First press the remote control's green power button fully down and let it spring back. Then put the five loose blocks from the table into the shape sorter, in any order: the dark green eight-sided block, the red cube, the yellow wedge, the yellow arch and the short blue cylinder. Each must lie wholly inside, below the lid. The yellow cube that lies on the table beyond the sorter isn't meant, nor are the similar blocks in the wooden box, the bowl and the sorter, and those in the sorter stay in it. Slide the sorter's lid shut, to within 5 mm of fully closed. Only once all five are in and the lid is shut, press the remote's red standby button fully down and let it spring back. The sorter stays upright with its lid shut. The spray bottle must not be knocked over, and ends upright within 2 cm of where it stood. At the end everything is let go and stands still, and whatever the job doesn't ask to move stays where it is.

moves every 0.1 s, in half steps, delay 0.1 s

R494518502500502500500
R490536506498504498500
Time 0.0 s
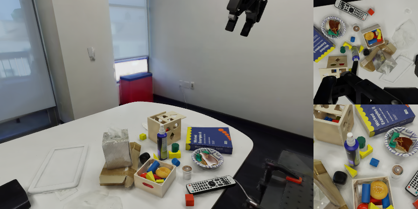C521 R554507395472596507427483434088e649456298

R480580506496508496489
R470618508496512494489
R464654508496516492482
R460674506496518492492
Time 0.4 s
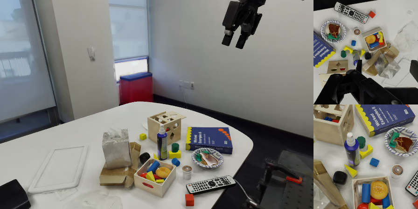C521 R552517395475597505425484436076e647454300

R460684504496520490484
R460684504494522490492
R458684504494522492484
R458684506494522492491
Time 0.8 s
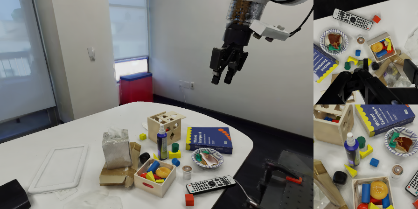C521 R547544396480598505419487443058e638448308

R456686506494522490484
R456686506494522490491
R452688506494520490484
R450690506492520490491
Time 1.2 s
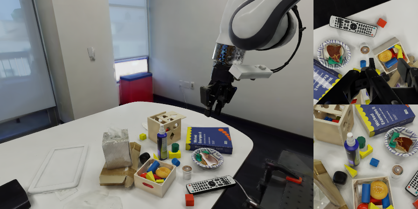C521 R543570396486599504413490452040e620442323

R450694506492522490484
R446694510494522490492
R444696512494522490484
R442698512496522488491
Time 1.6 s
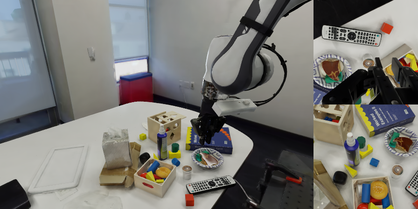C521 R538597396491600503408493461022e596445343

R444698514496522488484
R444698514496522490492
R452670516498518492489
R458644516500516494500
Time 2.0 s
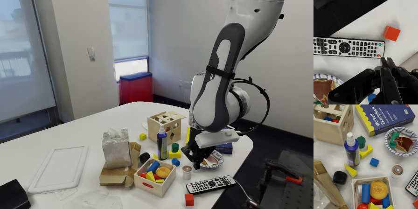C521 R533623396498600500405498470005e573460359

R468598512500512496500
R476562508502510498500
R484530506502506500500
R488510506
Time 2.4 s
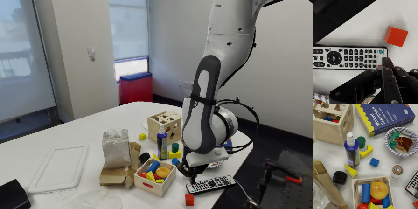C521 R530639397501600499403501474001e562473366

R492502506
R492498504
R494498504
R496498502
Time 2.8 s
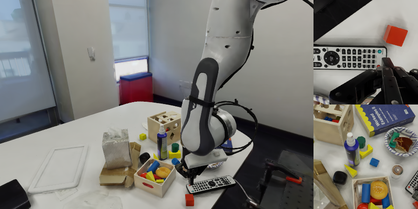C521 R529639397501600499403500474001e561474367

R496500502
hold
hold
hold
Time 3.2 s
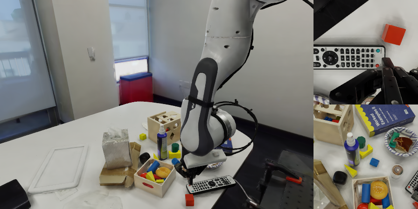C521 R528639397500600500403500475001e561474366

hold
hold
hold
hold
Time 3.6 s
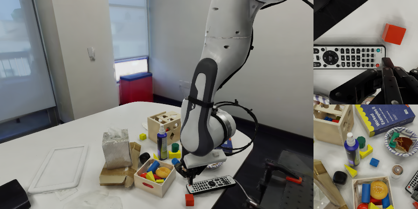C521 R528639397500600500403500476001e560474366

hold
R502504498
R504510498
R504512498
R504514496
R506516494
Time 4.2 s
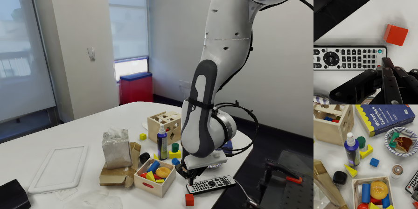C521 R529640397501600500403501476001e560475366

R504514494
R502516496
R498518496
R496518498
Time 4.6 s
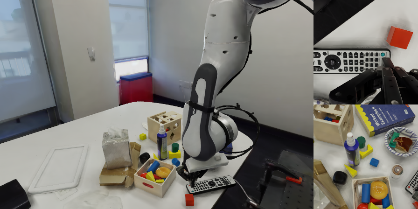C521 R530643397501600501403501476001e559477367

R496518498
R494520498
R494518496
R494520496
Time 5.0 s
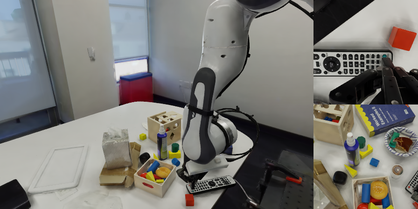C521 R530645397501600501403501476001e558479368

R494520496
R494520496
R494520496
R494522496
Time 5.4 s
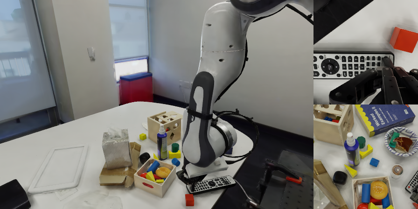C521 R531647397501600501403502476001e557480368

R494526496
R494532496
R500500500500500500500
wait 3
R504478500
R506454500
R508434528502496502500
R510416554502492502500
R514406592504486504500
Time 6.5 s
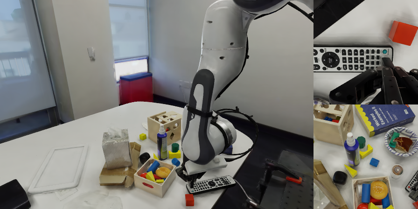C521 R530644400500600504403501476001e558478368

R518404618502482504500
R520406636502480504500
R520410648502478504500
R516414654502476504500
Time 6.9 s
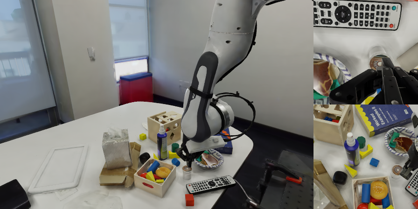C521 R530632419496599509404499470001e565472370

R508420652504474504500
R492428652504474504500
R476438650504474504500
R456450648504474504500
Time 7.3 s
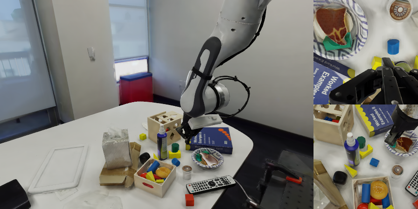C521 R530621443492599514408498462001e574470375

R442462650506472504500
R426480652506472502500
R414496654508474502500
R406504656508474502500
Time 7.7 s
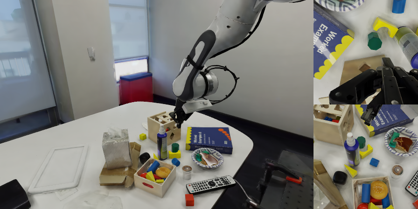C521 R522612465487597519412497452001e576474381

R402510658508474502500
R408512652508476502500
R418512646508478500500
R440512620506484500500
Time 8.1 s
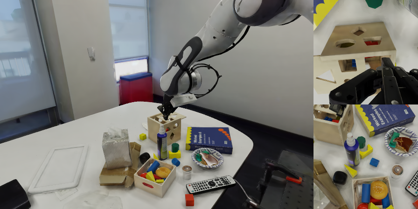C521 R506611485482596523418498443001e572488388

R458512598504488498500
R480510566502490498500
R496508544500492498500
R508506528498494496500
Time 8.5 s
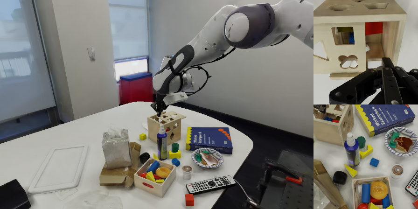C521 R498612497480595526420500440001e569500392

R514502518496496496500
R518500514496496496500
R520500510496496496500
R518500508
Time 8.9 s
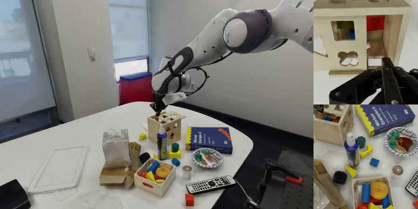C521 R497613498480595525421500439001e569503393

R512500506
R504502500
hold
R496502496
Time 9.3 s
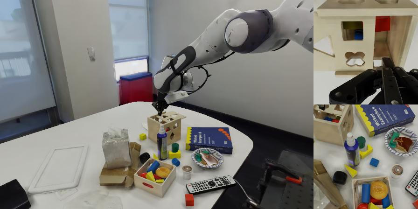C521 R500613500481595524422500438001e571504394

R498500496
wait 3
R500514494498500496500
R500530488496498494500
R500548490496498494500
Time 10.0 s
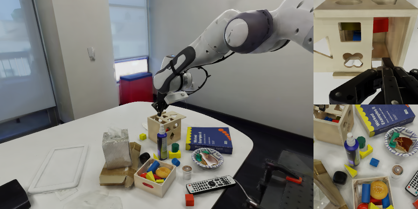C521 R499614499481595523422499438001e571504394

R500558496
R508558508
R514552518
R532534530
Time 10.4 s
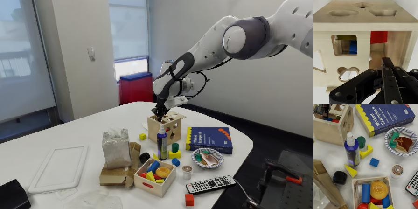C521 R500621497483596520422499437001e570508395

R550518540
R560506548
R564498554
R558498550
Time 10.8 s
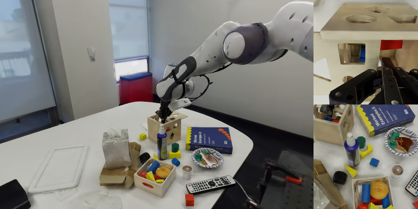C521 R506625501484596521422501437001e572512397

R550500544
R538502536
R530502530
R518502520
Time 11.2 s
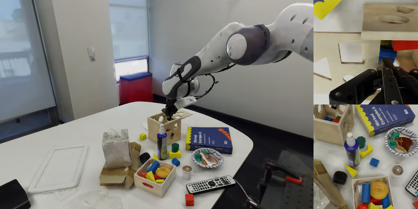C521 R514624507484596522422502437001e575513399

R508502512
R502480496
R500458482
R500434474
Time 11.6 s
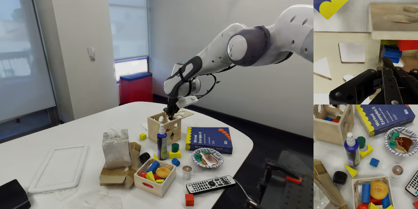C521 R516624509484596522422502437001e576513399

R500414464498498504500
R510404430498490504514
R522402398500480506513
R534424360502470508527
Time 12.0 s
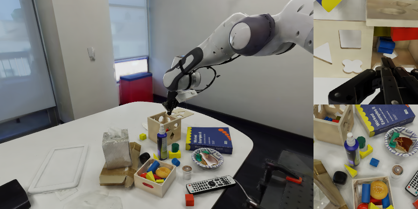C521 R514614507482596522424501435008e578504398

R546446332504464508517
R548496330504462508529
R546538336506464508521
R544584360506470506519
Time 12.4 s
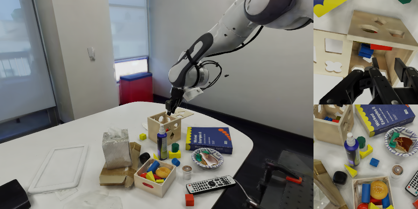C521 R516609490475595520438500422037e584487394

R540618382506476506509
R532630412506484506511
R522634438508488506500
R516606460508492506500
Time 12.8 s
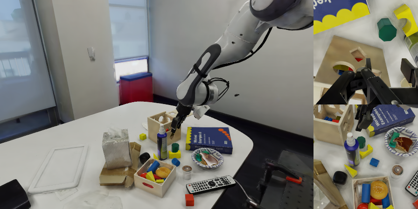C521 R520626473471594517448500414053e588488396

R512578472508496506500
R508538486506498506500
R506510498506500504500
R504494504506500504500
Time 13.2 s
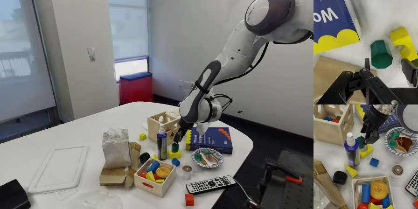C521 R522640467470594517451500413055e588496400

R502488506506502504500
R502488506504502504500
R504490506
R506492502
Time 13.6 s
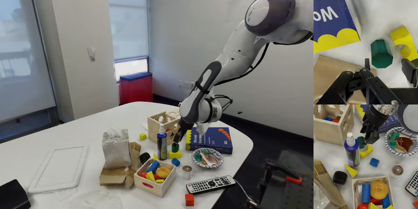C521 R522639468469593518451500413055e588496400

R506496500
R504498494
R502498492
R502498494
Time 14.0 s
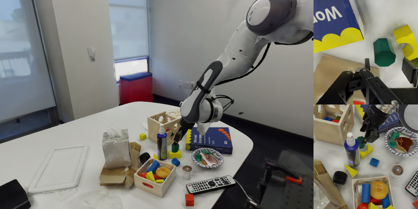C521 R522639468468593519451501413055e589496400

R502498496
hold
R502496500
R502496500
hold
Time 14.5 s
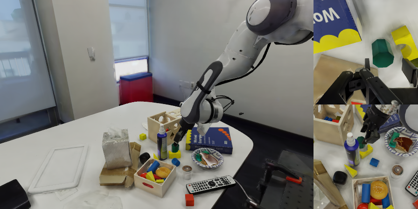C521 R522639468468593519451501413055e589496400

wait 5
R494518506
R488536512500500498500
R484548516
R478560520
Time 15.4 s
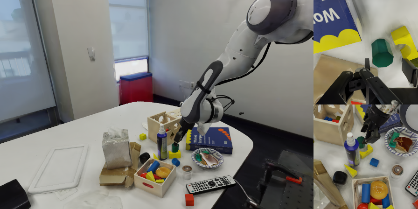C521 R522639467468593519451501413055e589496400

R480552516
R486542512
R490530512
R492520514
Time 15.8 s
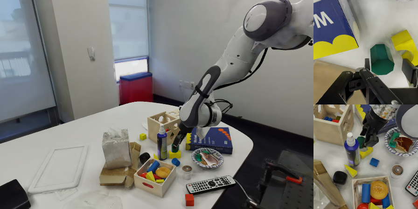C521 R521644467468593518451500413055e588500401

R490516516
R490516516
R490516514
R490516514
R492516512502500498460
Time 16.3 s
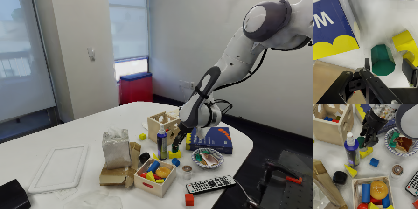C521 R521644468468593518451500413055e587501401

R492514508502500500460
R496508506502500500460
R498504504500502500460
R502502500500502500464
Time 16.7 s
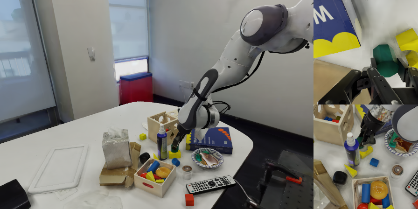C521 R520646469469593519452502412037e586503401

R504502498500502500464
R504502498500502500464
R504502498
R504502498
R504502498
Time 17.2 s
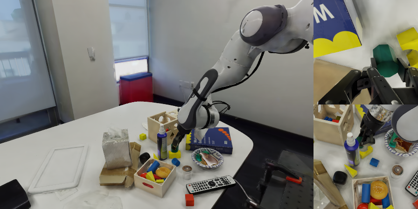C521 R520646469469593519451502413037e586503401

R504502498
R516480488
R528458478
R530418478498498500490
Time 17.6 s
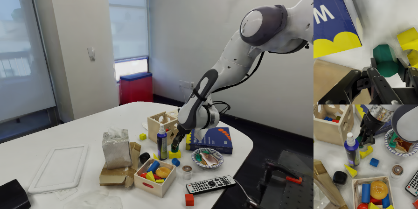C521 R520646469469593520451502413037e586502401

R528376482
R514332494498494502490
R500308498496490504490
R488300500494488504490
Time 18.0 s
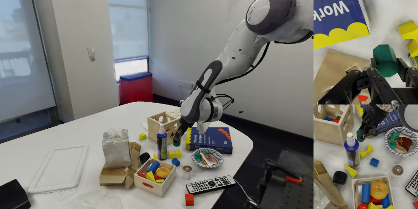C521 R522634471468592522450503413037e589494399

R484304504492484502490
R472328524494478504490
R458350542496472506490
R432402582498466512490
